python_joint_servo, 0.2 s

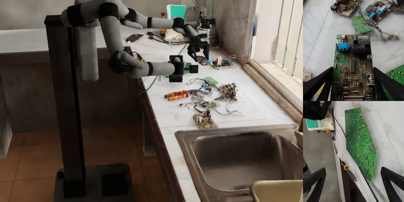R joints -16 43 -28 -96 114 55 0, 473 -43 66, 17 92 -35, -6 -35 -94, 89. L joints -32 18 -23 -72 -3 16 -68, 635 39 78, 14 -75 -65, -98 -18 0, 65. Torso joints 703. Base. Camera 78 -1849 814, 13 88 -45, 99 -15 0
right.servo_j([-0.272, 0.743, -0.494, -1.683, 1.991, 0.963, -0.002])
right.gripper.move(0.089)
left.servo_j([-0.566, 0.312, -0.403, -1.264, -0.051, 0.275, -1.183])
left.gripper.move(0.065)
torso.move(0.703)
base.move(0.000, 0.000, 0.000)

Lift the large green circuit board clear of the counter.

right.servo_j([-0.273, 0.744, -0.498, -1.682, 1.991, 0.962, -0.003])
left.servo_j([-0.567, 0.312, -0.402, -1.263, -0.051, 0.274, -1.183])
left.gripper.move(0.045)
